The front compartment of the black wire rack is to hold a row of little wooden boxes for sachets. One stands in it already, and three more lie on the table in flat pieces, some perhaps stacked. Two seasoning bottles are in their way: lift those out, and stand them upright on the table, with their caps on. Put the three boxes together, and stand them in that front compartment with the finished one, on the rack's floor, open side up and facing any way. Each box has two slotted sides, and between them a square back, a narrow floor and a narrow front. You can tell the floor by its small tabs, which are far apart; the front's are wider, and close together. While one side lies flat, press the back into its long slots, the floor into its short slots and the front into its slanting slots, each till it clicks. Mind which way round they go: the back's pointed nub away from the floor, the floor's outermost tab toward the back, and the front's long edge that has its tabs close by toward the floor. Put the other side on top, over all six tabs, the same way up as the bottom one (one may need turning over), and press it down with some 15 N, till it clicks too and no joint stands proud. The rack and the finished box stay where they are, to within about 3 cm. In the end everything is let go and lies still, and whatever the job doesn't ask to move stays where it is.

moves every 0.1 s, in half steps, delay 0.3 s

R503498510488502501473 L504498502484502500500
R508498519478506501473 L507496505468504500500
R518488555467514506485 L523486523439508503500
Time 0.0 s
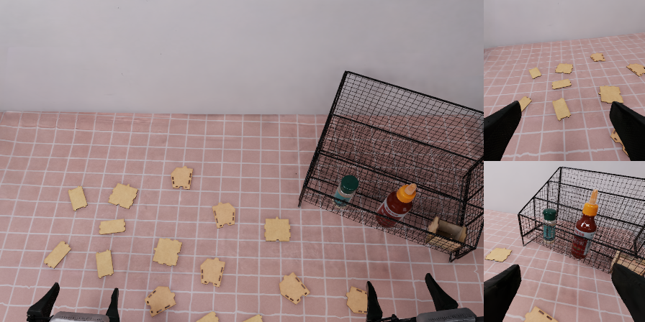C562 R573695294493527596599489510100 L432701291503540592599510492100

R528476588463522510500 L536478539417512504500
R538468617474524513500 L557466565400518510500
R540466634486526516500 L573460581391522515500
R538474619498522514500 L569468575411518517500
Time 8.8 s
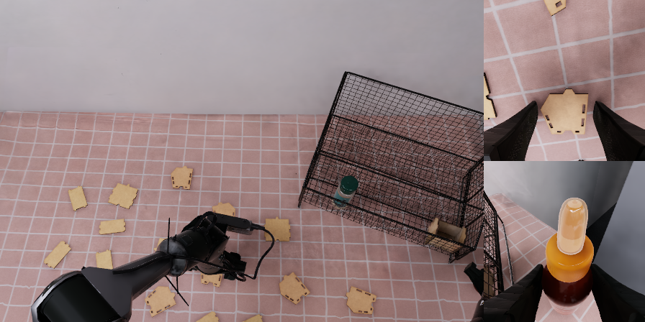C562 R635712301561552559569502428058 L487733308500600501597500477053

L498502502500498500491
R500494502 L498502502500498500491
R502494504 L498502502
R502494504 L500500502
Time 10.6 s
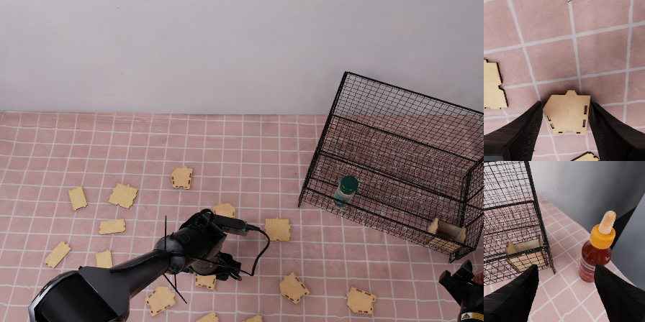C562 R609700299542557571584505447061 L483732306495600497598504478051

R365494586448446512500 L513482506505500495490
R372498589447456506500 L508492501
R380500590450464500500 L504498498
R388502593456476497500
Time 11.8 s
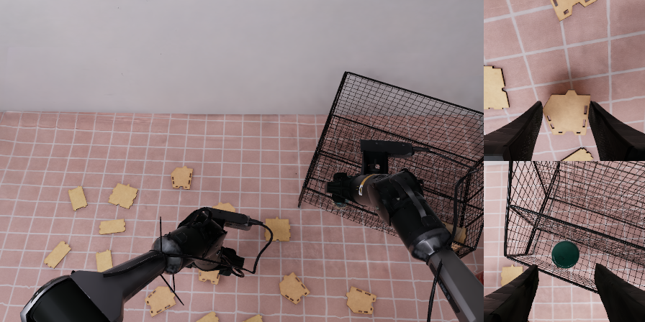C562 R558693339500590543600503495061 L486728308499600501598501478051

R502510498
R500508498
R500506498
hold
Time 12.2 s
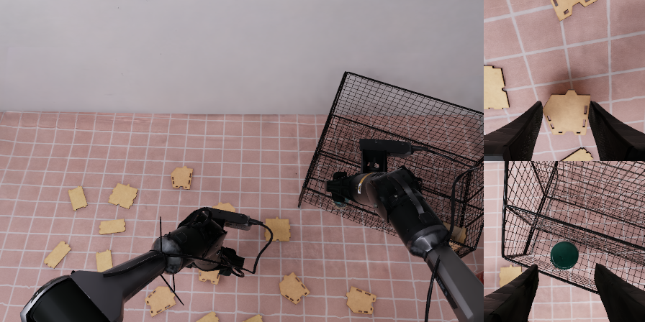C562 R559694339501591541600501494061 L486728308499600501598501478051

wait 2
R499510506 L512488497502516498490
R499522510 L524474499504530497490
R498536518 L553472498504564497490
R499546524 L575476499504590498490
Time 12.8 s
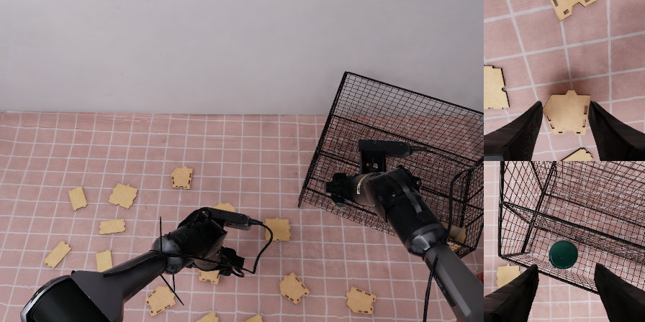C562 R559695339502592540600500494061 L486728308499600501597501478051

R499554526504502502500 L571508497500586502490
R499558528 L555542495495570507490
R501546522 L527558495495538507490
R502532516 L510556497497518506490
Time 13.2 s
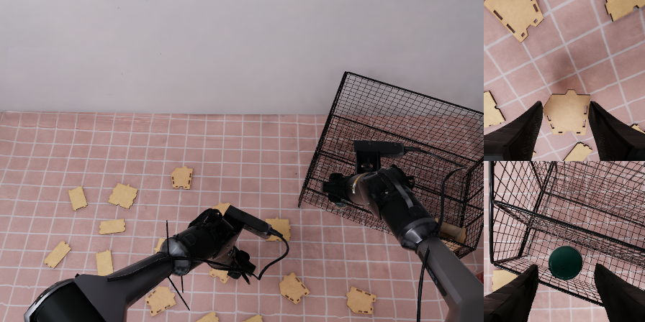C562 R558702342502592540600500495061 L496723308503600504581500441051

R505516511 L504538500500506502490
R505508507 L504528502
R506504503502502502468 L502518502
R506504501502502502468 L500514500
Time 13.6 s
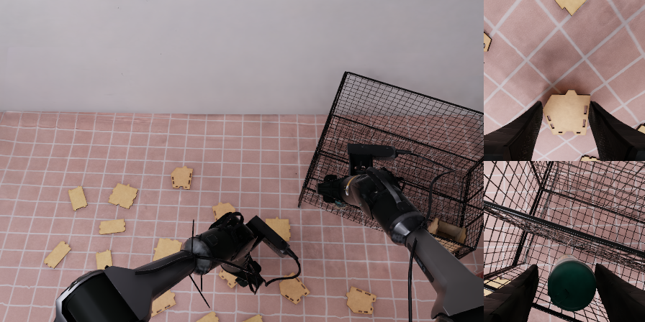C562 R557708344502591540600500495061 L499731307500600501571501430051

R506502501502502502481 L498512500
R504504500500502502493 L498512500
R504504500500500502493 L498510500
R504504500500500502493 L498510500
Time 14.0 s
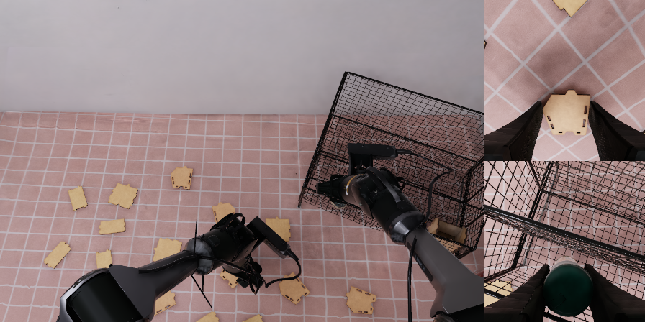C562 R557708345502591541600500494036 L500732308500600501571501430051

R504504500 L498508500
L500506500
L500504500
L500504500
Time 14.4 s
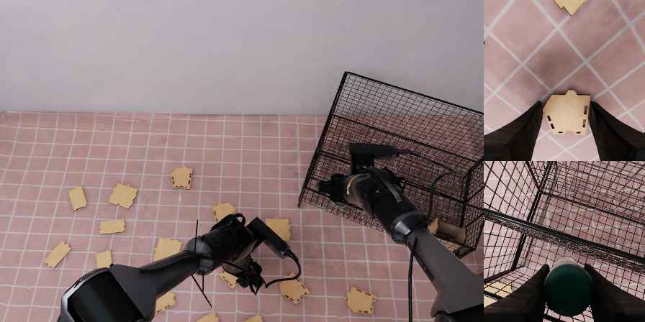C562 R558708345501591541600502493036 L500733308500600501571501429051

L500504500
hold
hold
hold
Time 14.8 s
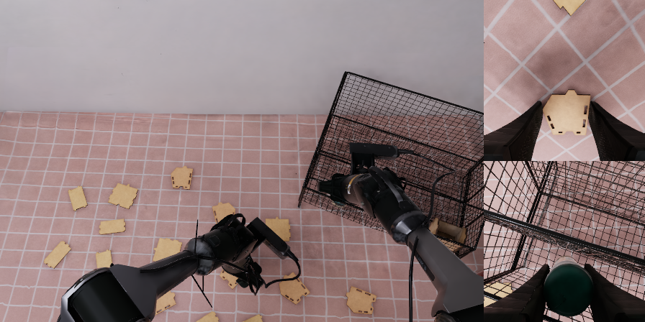C562 R558708345501591541600502494036 L500733308500600501571501429051

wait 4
R500486498500496498490 L498502500
R500472498498490498490 L498500500
R502444500498480498490 L498498500500500502516
R502416500500474498490 L498498498500500502516
R497382506504472500490 L498498498500500502511
R493362509508474501490 L498496496
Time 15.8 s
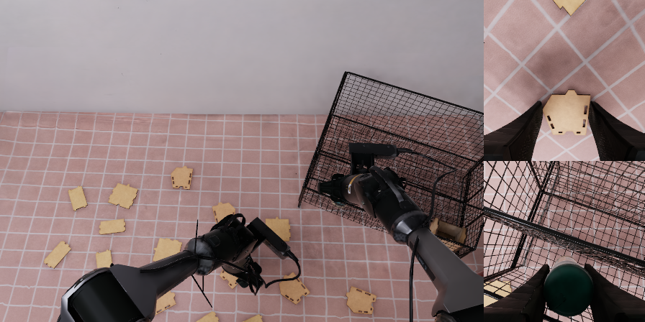C562 R559707344500592539600500499036 L500733308500600501570501429054

R491362493508476501490 L498482496
R489372474508480501490 L497468496
R484406430506482501490 L480458500496494500500
R481438393506482503490 L463448504496488500500
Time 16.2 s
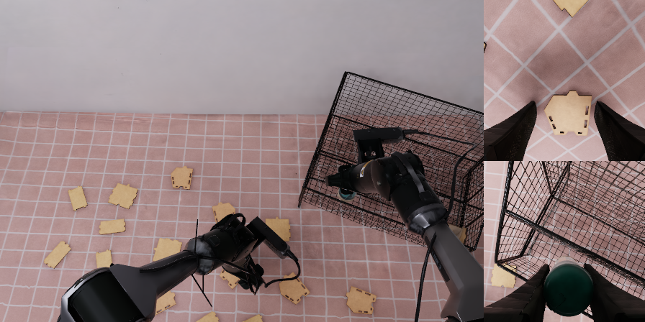C562 R559692345495593537599501513036 L499732308500600502570502429065

R506480386506494503490 L418452508496472500486
R533512395506504503490 L378464509496458502486
R568538420508520501490 L356476509496448502492
R594548441512532501490 L356480511498444500500
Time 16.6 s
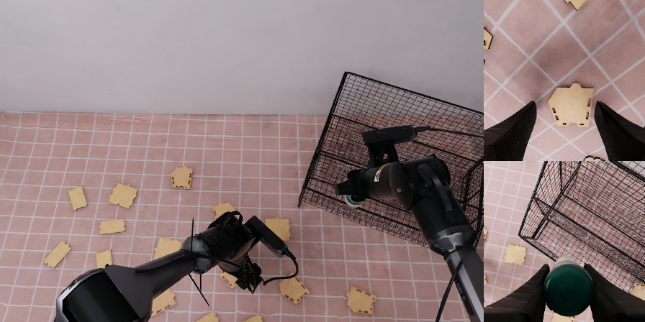C562 R559684331492593537598501520036 L495729308498600500573501432059

R604550456514538502490 L357480513500440498500
R603548462514542502490 L355480515502434496500
R605548462512546499490 L353482514507428495500
R608550461512548499490 L351484514509426495500
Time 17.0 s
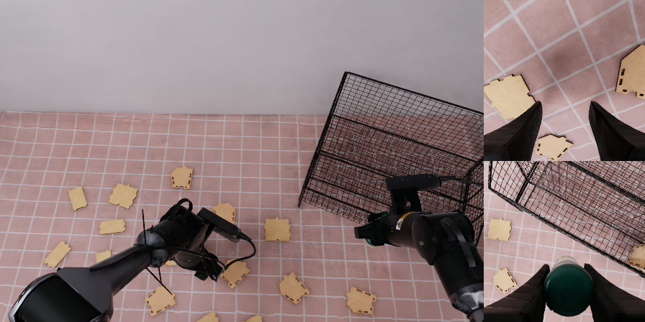C562 R573696316497593536600501505036 L470729309495600495589502455052

R592550469510542499490 L355484515511426495500
R575546479510536499490 L359484515511426495500
R543536497510520497490 L383484514510436497500
R521532511510510497490 L406484511510448497500
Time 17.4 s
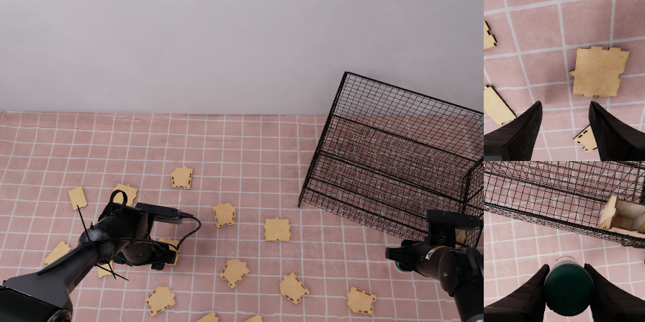C562 R590708306507593535598501479036 L445729310498600495600502493052

R508522517508502497490 L445484507508468499500
R506512517508502499490 L475484505506484499500
R506506517508502499490 L491482505506492499500
R504504517506500499490 L498484504506494499500
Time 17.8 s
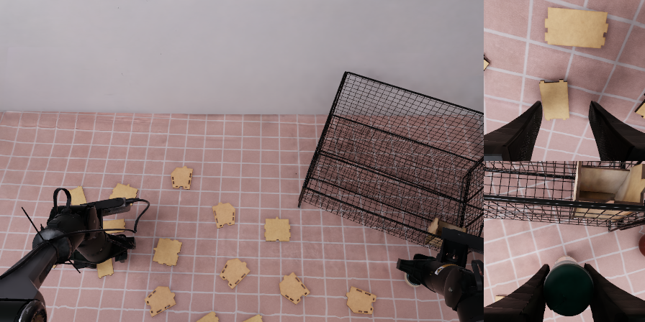C562 R594717304510593536596501471036 L429729311499600497597502523052

R502502514 L498484504506496499500
R501504510 L498482504504496498500
R499504506 L498486504
R498504504 L500492500
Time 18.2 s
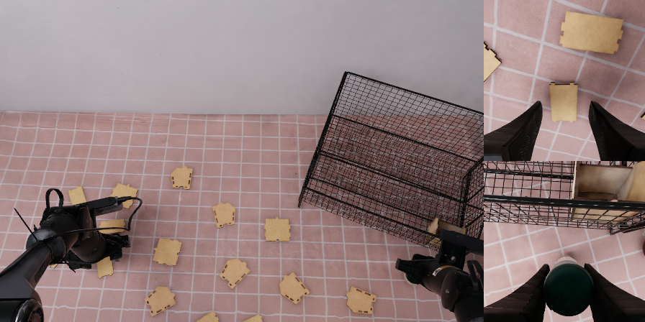C562 R595718306511591539595501470036 L428728311499600498597501524052

R498504502 L500494502
R498504502 L500496502
R498504500
R498502502
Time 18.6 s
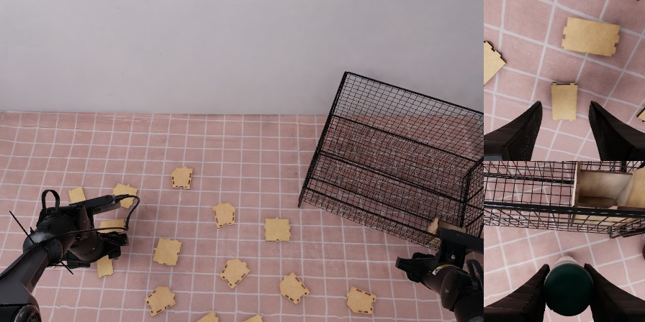C562 R596718306512591540596501471036 L428727312500600500597500526052

hold
hold
hold
R498500502500500500527 L500502498
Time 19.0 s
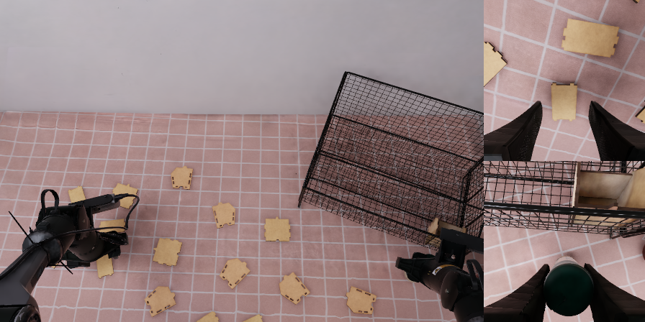C562 R596718306512591540596501471036 L428727312500600500597500526052

R498500502500500500527 L500506496
R500498500502502500518 L501516494
R501490506 L501526492
R502486504 L501532492500502500491
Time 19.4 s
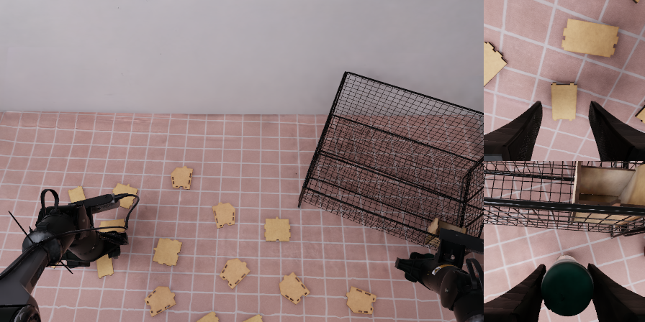C562 R595719306511592538596501470052 L428727312500600500597500526052

R502482504 L500538496500502500491
R498464496 L500532496
R496448485 L500528496
R494428479 L500520496
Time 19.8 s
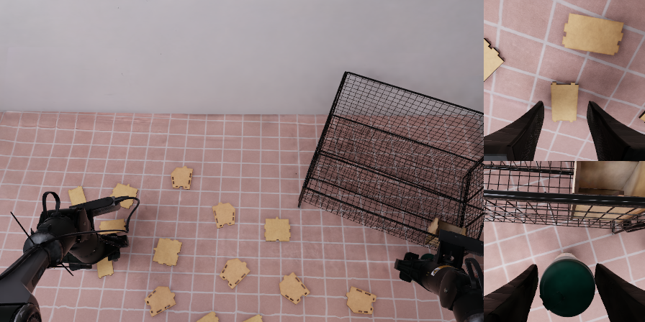C562 R595720305511592538595501470062 L428729311500600500596500526046

R493416475 L500516496
R495424477500500498500 L500512496
R494438479 L501512494
R497462488 L501512494
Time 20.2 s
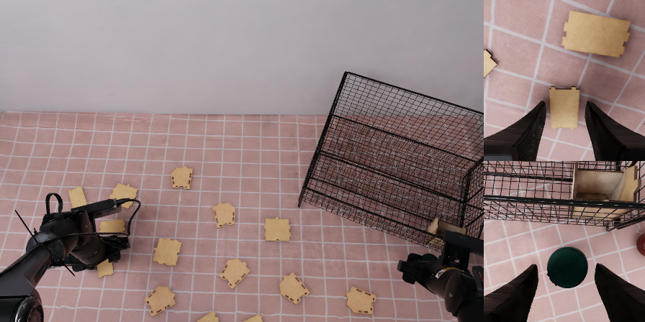C562 R594711302511592539595501470062 L428731312500600500596500526043

R501476494 L500510496
R504484498 L502506498
R504486500
R504486502
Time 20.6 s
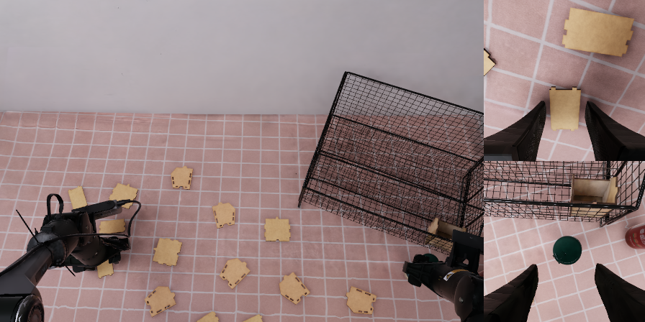C562 R593705300511592538595502469062 L428733311500600500597500526043

R504486502
R504490502
R504494500
hold
